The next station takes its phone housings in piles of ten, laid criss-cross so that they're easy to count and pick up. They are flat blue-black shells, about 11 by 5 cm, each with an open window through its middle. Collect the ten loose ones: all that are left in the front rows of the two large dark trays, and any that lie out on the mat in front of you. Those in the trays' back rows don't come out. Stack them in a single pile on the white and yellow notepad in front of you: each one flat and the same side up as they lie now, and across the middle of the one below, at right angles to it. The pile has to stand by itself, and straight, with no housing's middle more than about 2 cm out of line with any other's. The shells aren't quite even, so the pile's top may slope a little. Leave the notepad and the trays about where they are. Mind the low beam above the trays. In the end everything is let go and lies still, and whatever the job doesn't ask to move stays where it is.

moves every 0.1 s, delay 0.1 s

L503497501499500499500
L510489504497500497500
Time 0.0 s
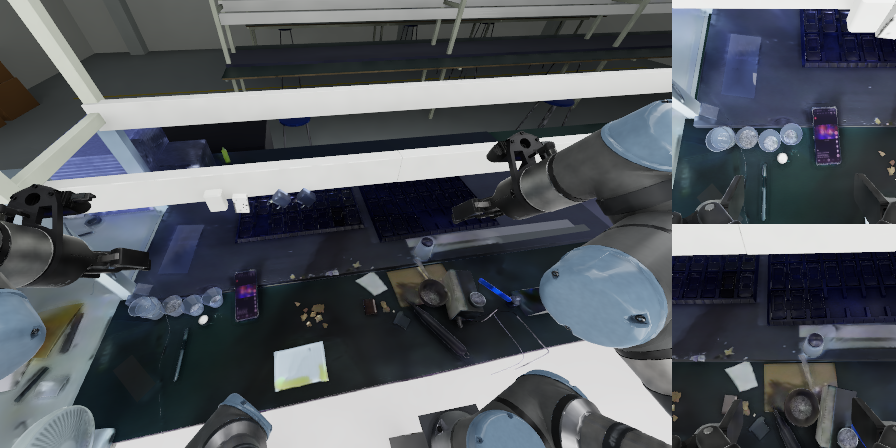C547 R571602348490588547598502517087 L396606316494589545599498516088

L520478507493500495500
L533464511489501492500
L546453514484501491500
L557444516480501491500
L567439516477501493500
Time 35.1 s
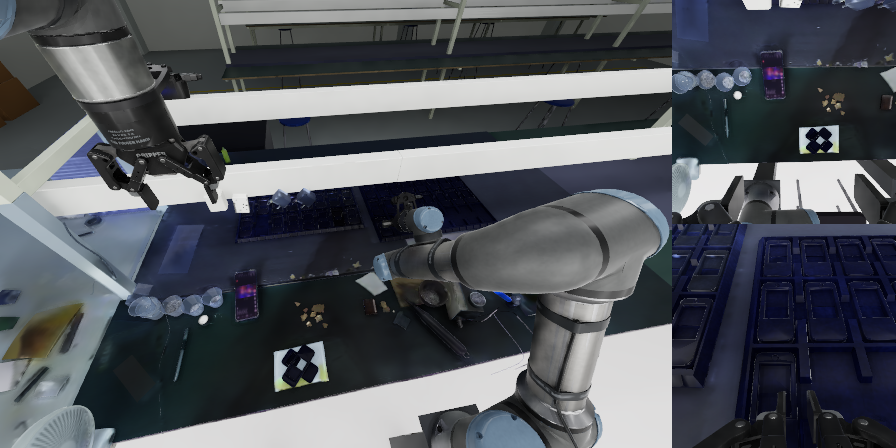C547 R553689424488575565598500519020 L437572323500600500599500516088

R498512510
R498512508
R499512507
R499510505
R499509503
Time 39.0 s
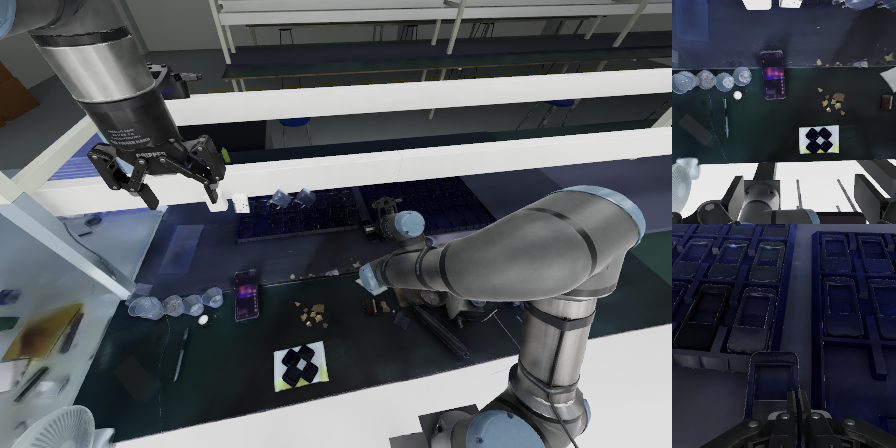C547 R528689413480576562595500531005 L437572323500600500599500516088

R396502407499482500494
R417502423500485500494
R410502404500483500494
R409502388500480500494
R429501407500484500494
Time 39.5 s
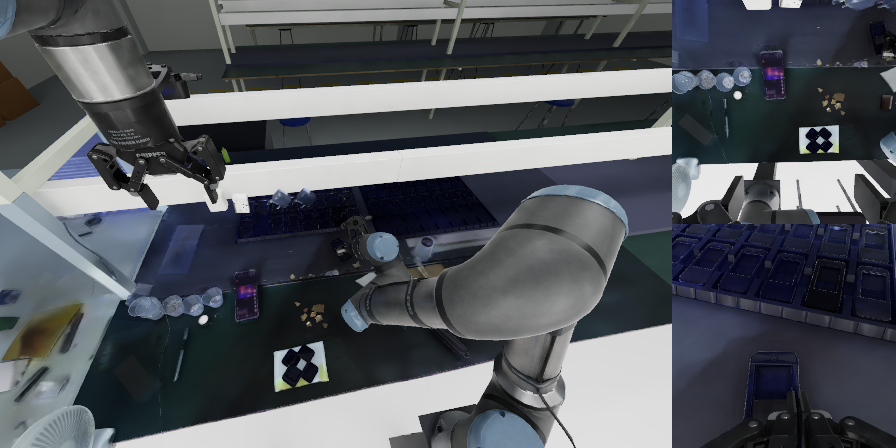C547 R503690391471577558590500545005 L437572323500600500599500516088

R428501390500481500494
R434502378500480500494
R450502401500483500494
R454502390500481500494
R461502384500480500494
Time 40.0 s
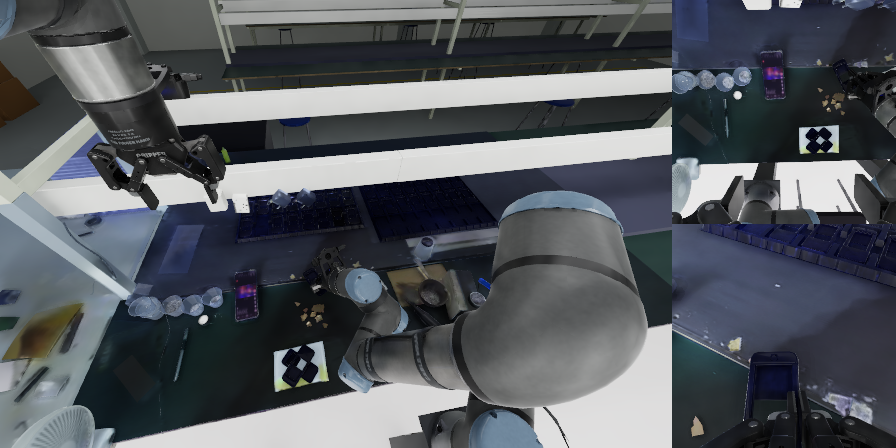C547 R480690355460577550578500563005 L437572323500600500599500516088

R467502375501478500494
R477502401501483500494
R485502404501482501494
R492502411501483501494
R496502414500483501494
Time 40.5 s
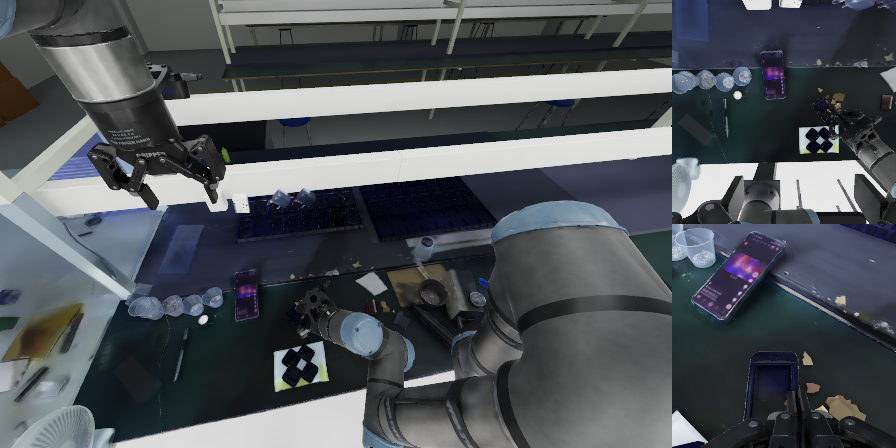C547 R472691323450576542564500577005 L437572323500600500599500516088

R500502421500484501494
R502502434500486501494
R503501452500490500494
R503501469500493500494
R502501483500496500494
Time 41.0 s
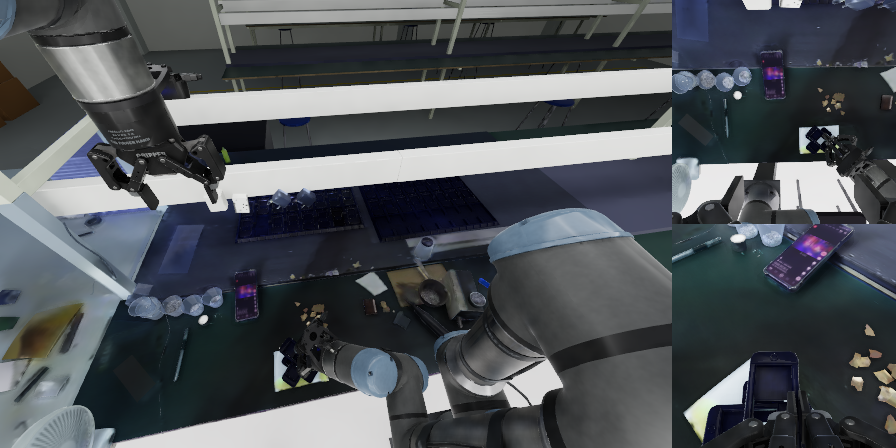C547 R472691303445576535553500585005 L437572323500600500599500516088

R502501491
R501501496
R500500498
hold
hold
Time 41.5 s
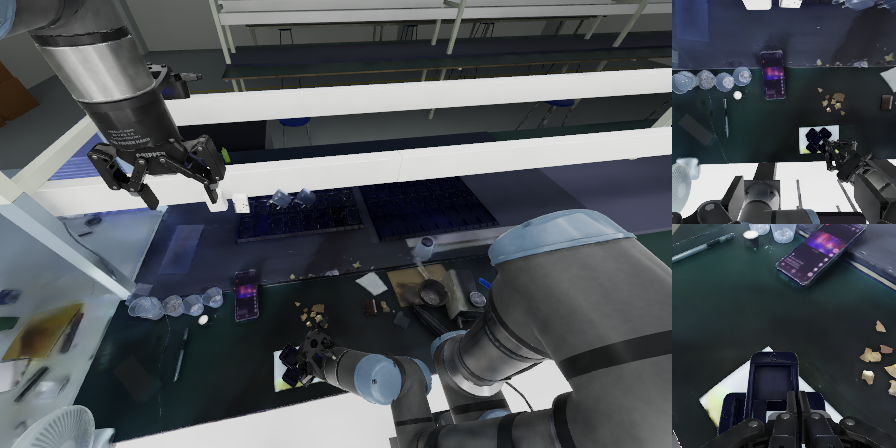C547 R472691300443576533551500586005 L437572323500600500599500516088

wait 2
R500504500
R500507500
R501511500
R501513500
R501515500
R500516500
R500513500
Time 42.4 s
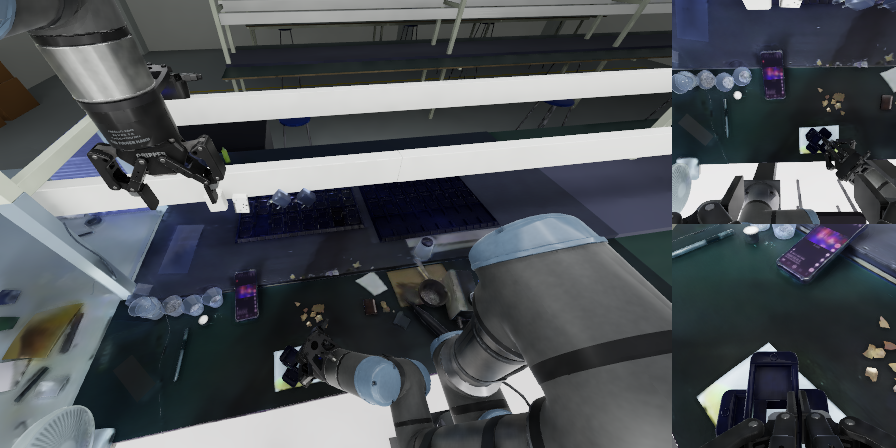C547 R472694300443576533551500586005 L437572323500600500599500516088

R500512501
R500510501
R500508501500500500515
R501507500500500500515
R501505500500500500515
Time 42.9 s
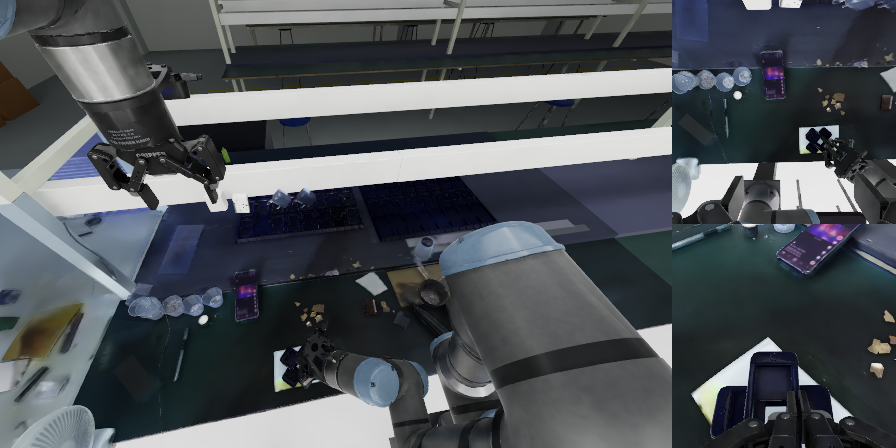C547 R472697300443575533551500586005 L437572323500600500599500516088

R501504500500500500515
R501501500500500500509
R500499500
R500493500
R500488500
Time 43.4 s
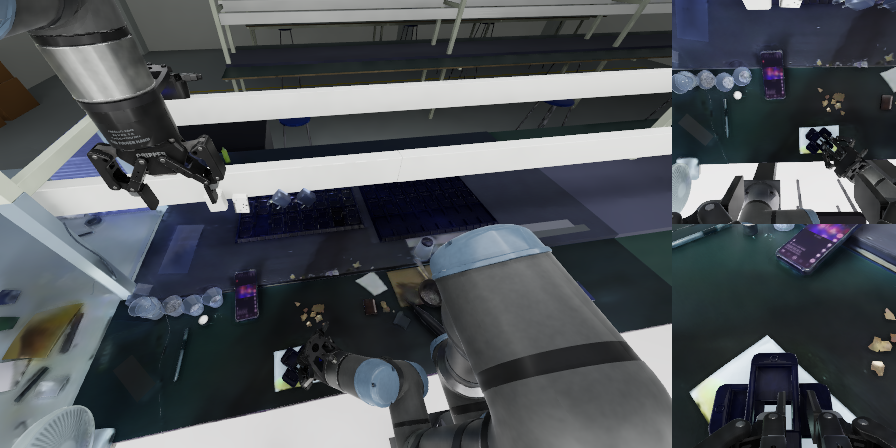C547 R472698300443575533551501586020 L437572323500600500599500516088

R500485500
R500484500
R500484500
R500484500
R499488500
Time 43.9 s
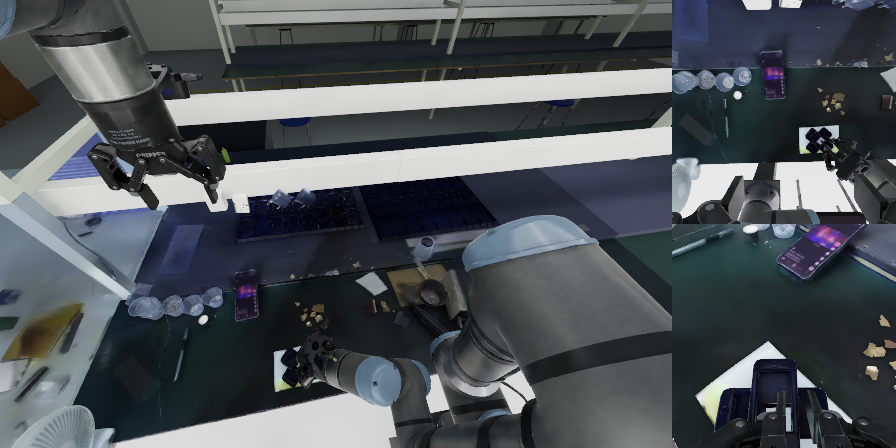C547 R472693300443575533551501586020 L437572323500600500599500516088

R499492500
R499496500
R499498500
hold
R498499505500501500500
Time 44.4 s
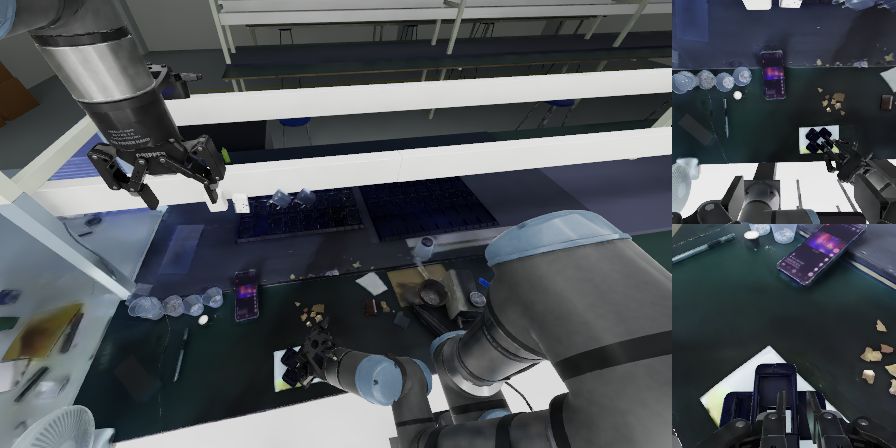C547 R472691300443575533551501586020 L437572323500600500599500516088

R492498517501505500500
R484496538501509501500
R477494564501515501500
R473492595502521502500
R474491627502526503500
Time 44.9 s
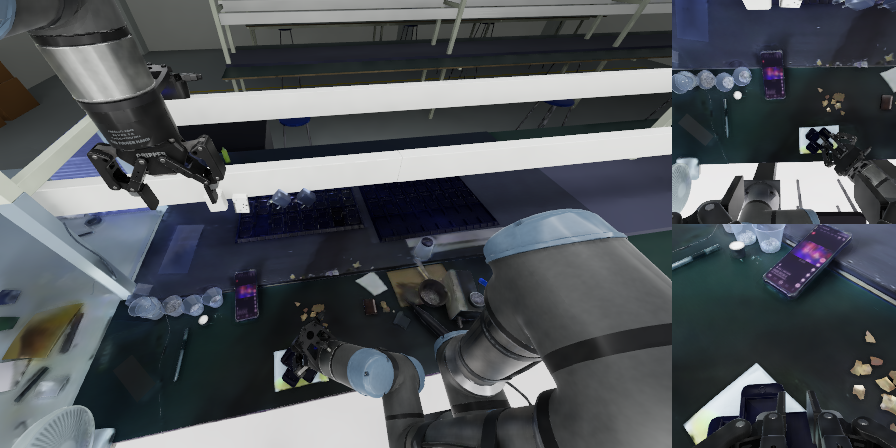C547 R468690310446574539558501581020 L437572323500600500599500516088

R482494607502522503500
R491494631503525503500
R507495654504527503500
R510497628503522502500
R527498653504525502500
